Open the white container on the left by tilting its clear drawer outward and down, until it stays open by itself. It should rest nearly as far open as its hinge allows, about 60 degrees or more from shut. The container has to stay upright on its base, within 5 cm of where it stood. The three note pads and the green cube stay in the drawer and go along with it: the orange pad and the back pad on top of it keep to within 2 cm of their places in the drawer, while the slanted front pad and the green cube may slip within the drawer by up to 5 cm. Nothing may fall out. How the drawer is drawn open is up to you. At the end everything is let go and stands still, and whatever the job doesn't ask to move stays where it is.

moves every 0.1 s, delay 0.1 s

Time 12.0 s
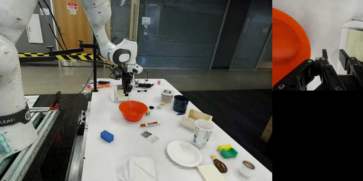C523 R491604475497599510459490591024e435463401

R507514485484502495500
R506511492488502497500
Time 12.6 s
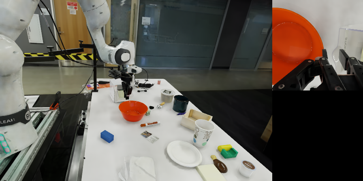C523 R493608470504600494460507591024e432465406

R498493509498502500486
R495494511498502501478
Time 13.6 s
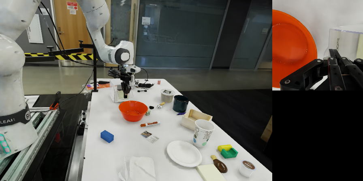C523 R491609472503600492460508591000e432467409

R506518499
R506514500
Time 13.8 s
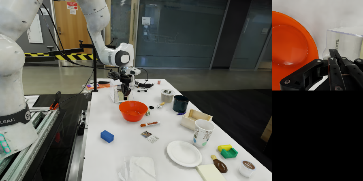C523 R491612471503600492460509591000e433468410

R506510502
R505506503
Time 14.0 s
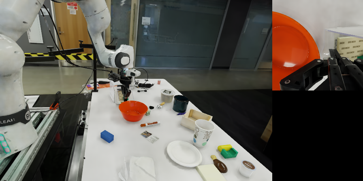C523 R492614471503600491461509591000e433469410

R505504504
R505503504
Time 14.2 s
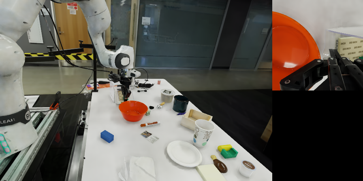C523 R492615470503600491461509592000e434469410

R505502504
R504502504
R504503504
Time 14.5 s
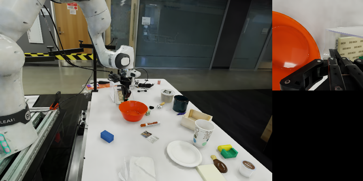C523 R492615471503600492461509592000e434470410

R504503503
R502502502
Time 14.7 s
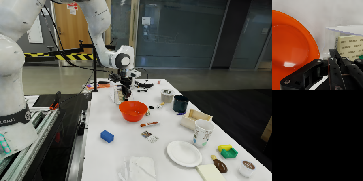C523 R492615471503600492461509592000e434470411

R501501502
hold
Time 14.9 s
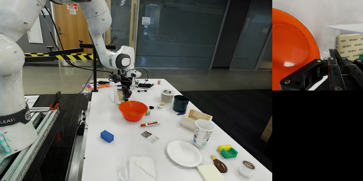C523 R493615471503600492461509592000e434470411

hold
hold
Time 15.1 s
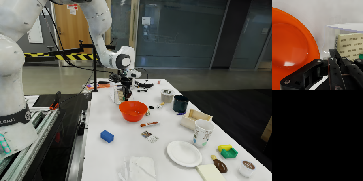C523 R493615471503600492462509592000e434471411

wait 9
R499489499
R499478500
R499458501500500500514
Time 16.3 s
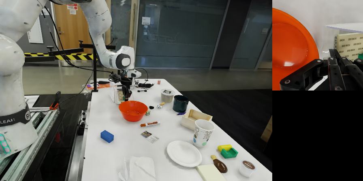C523 R493615472503600492462508592000e434470411

R497442500499500500510
R495431499499500501540
